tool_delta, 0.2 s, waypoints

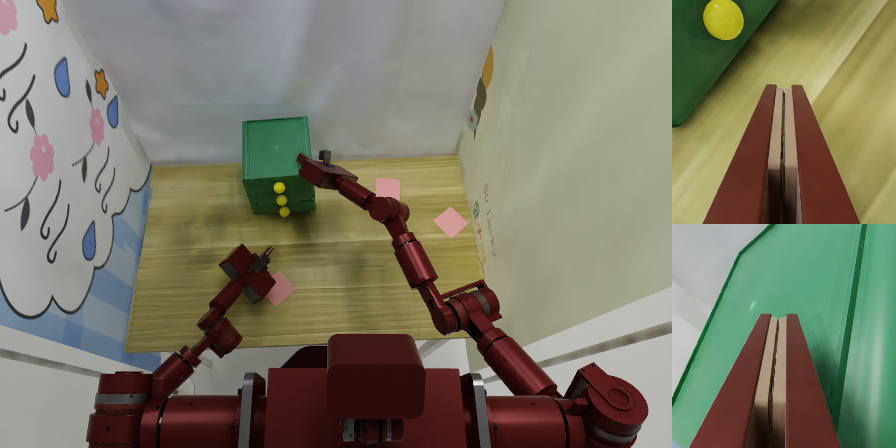R -74 1081 652, -68 31 66, 62 73 30, 0. L -176 1258 456, 40 48 78, 63 48 -61, 0. Camera 1313, 1 92 40, 100 -1 0

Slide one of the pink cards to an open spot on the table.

R500500500 L495542485488507482500
